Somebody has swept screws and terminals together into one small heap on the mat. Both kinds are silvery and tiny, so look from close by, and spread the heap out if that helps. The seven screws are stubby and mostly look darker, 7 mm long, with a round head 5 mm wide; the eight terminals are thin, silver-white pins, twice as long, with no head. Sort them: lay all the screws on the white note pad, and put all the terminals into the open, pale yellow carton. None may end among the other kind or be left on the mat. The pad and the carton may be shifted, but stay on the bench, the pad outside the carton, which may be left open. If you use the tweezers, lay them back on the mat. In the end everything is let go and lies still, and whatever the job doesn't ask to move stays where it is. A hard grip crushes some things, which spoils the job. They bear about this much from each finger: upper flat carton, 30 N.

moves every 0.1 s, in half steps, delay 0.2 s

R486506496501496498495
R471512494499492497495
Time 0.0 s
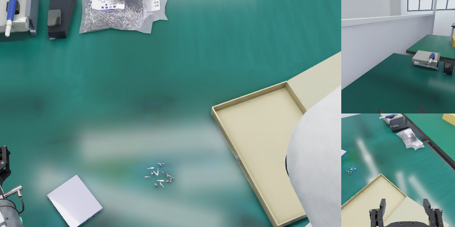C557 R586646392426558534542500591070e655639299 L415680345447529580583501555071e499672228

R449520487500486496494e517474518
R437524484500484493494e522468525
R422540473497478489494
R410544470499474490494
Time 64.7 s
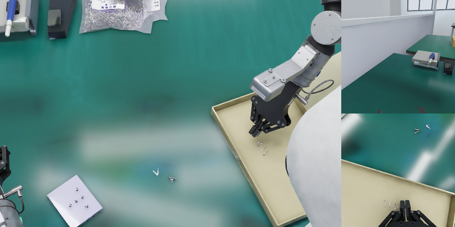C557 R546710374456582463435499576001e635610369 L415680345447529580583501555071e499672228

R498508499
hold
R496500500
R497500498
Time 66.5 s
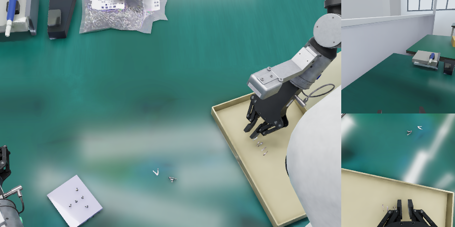C557 R538704371447580471450499586011e636610368 L415680345447529580583501555071e499672228

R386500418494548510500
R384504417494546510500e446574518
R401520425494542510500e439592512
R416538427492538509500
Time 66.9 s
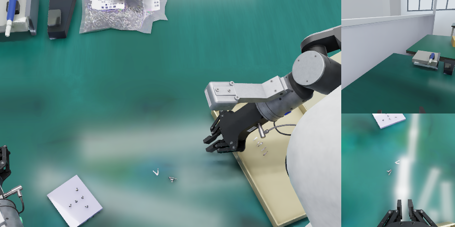C557 R514703361434575495487496599011e630616370 L415680345447529580583501555071e499672228

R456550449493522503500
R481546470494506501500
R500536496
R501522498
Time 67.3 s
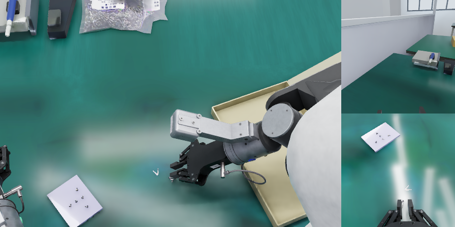C557 R503710352430572504505500600011e620629371 L415680345447529580583501555071e499672228

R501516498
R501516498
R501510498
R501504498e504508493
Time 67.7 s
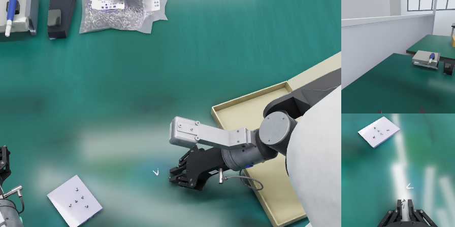C557 R503714352431572504506500600011e619632370 L415680345447529580583501555071e499672228

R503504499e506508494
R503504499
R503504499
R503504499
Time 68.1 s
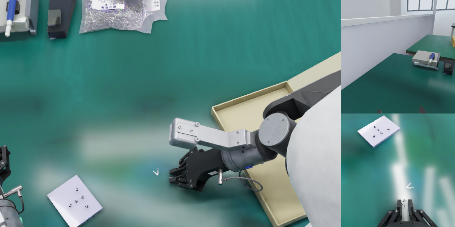C557 R503714352430572504506500600011e620633370 L415680345447529580583501555071e499672228

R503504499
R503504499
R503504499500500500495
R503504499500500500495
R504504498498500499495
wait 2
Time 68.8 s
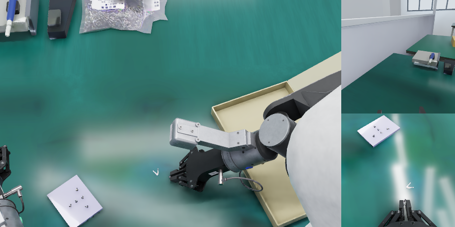C557 R503714352430572504506500600002e620633370 L415680345447529580583501555071e499672228

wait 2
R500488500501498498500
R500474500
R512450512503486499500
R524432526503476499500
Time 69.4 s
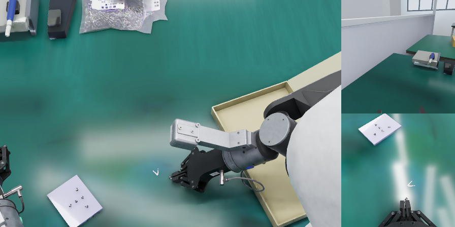C557 R505713351432573503505501600001e622630370 L415680345447529580583501555071e499672228

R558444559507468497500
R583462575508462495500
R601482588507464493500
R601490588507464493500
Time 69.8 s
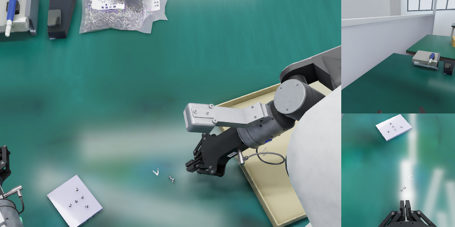C557 R516705356436576486479501598001e630620369 L415680345447529580583501555071e499672228

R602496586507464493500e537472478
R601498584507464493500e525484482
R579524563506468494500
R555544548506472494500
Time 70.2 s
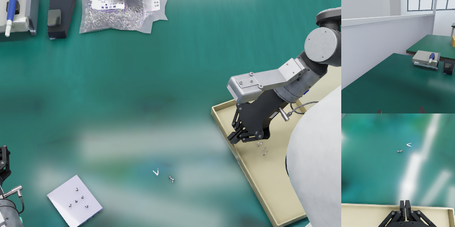C557 R538704370447580470452501588001e637612367 L415680345447529580583501555071e499672228

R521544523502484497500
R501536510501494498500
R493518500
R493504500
